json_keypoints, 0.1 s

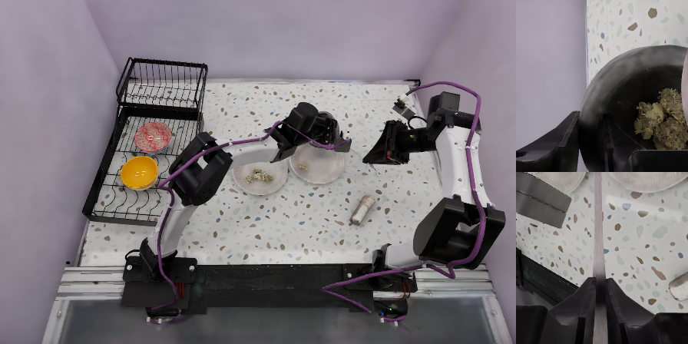R 268 -249 208, 34 63 -70, 9 -76 -64, 9. L 439 -158 151, 57 -74 -35, -52 0 -86, 17. Camera -195 32 942, 49 1 -87, 4 -100 1
{"right": {"points": [228.0, -324.8, 292.5, 266.9, -238.1, 217.8, 269.7, -260.5, 199.0]}, "left": {"points": [370.5, -69.2, 192.3, 429.7, -158.5, 135.1, 448.7, -158.4, 166.6]}}

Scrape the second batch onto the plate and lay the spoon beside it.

{"right": {"points": [236.2, -320.0, 288.7, 276.2, -235.5, 212.7, 278.1, -250.5, 199.7]}, "left": {"points": [373.4, -72.1, 206.9, 440.3, -165.5, 170.7, 449.3, -163.8, 188.5]}}
